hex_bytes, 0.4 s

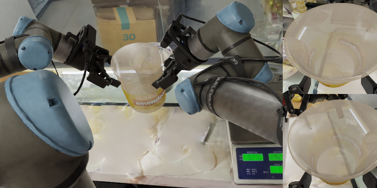R -44 598 631, -66 71 27, 38 0 93, 88. L -170 602 661, 70 71 5, 7 1 -100, 88. Camera 841, -12 72 68, 99 16 0

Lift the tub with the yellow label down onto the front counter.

72E7B68BF80080080000072B84F8BE800800800016
